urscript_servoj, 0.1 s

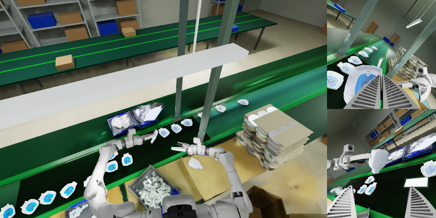R joints -46 -36 5 -108 57 -58 40, 530 -73 197, 42 88 -24, 65 -47 -59, 119. L joints 12 54 35 -78 -75 39 -52, 617 92 248, 33 -93 -18, -71 -37 60, 2. Camera -113 58 1300, 69 -5 -72, -9 -100 -2
servoj([-0.8112, -0.6318, 0.0811, -1.8860, 0.9955, -1.0036, 0.7040]) # right
rq_move(1) # right
servoj([0.2128, 0.9478, 0.6110, -1.3672, -1.3004, 0.6727, -0.9130]) # left
rq_move(251) # left

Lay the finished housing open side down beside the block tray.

servoj([-0.8094, -0.5182, 0.0772, -1.8542, 1.0313, -0.9735, 0.6639]) # right
rq_move(0) # right
servoj([0.3117, 0.9485, 0.5433, -1.3978, -1.4474, 0.6773, -0.8690]) # left
rq_move(255) # left
